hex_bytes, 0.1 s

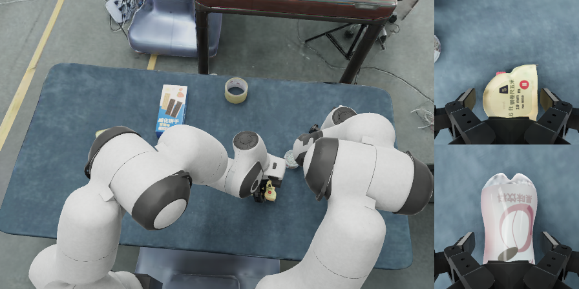R 421 1130 567, 16 96 25, 82 1 -58, 85. L 186 1135 392, 30 95 -8, -28 0 -96, 85. Camera 1162, 1 90 44, 100 -1 0

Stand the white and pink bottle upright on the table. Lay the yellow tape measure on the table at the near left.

800800800800800800002800800800800800800003
